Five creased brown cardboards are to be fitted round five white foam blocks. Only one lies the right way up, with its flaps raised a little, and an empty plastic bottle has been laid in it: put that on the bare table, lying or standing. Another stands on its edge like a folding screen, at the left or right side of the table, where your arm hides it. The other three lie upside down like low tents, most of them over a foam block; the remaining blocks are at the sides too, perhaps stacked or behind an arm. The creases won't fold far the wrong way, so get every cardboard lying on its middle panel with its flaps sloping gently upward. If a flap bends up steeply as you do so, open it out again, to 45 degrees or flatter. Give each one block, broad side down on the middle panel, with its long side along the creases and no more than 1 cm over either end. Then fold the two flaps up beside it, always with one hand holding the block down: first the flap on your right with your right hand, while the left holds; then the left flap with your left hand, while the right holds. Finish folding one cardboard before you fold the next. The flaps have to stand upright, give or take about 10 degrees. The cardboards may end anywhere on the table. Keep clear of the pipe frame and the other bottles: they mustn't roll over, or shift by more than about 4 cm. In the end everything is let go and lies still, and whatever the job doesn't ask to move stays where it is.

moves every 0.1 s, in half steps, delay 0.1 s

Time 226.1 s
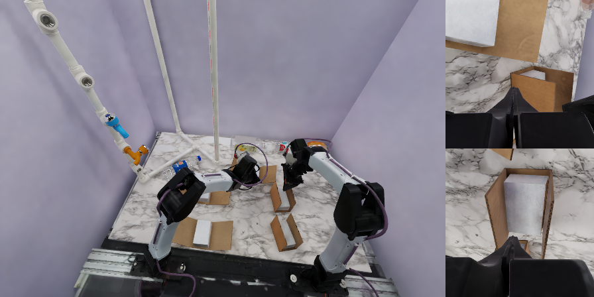C547 R572687360481597517598519502000 L547691377560558555571430497000

R510444521509506509500 L487518550499522506500
R504464532510510517500 L479522551499522508500
R498484538511512523500 L483524546497524508500
R496494551511516529500 L487522562499526506500
R494496551513514525500 L489518546499522506500
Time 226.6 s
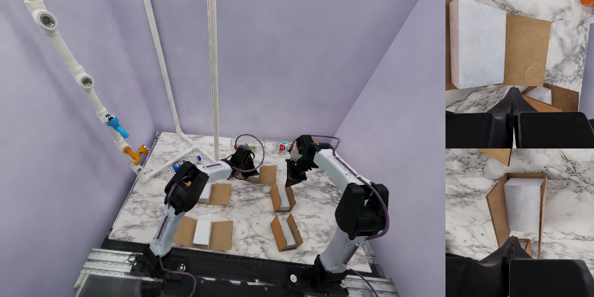C547 R574682363476595521597525497000 L546693391564558550571431490000

R493500563515518530500 L479522549497522506500
R492500575518522536500 L479524549495524509500
R493498567516518532500 L488516538496522504500
R500508572516520536500 L487516513496516504500
R501512578519520542500 L486518485493512507500
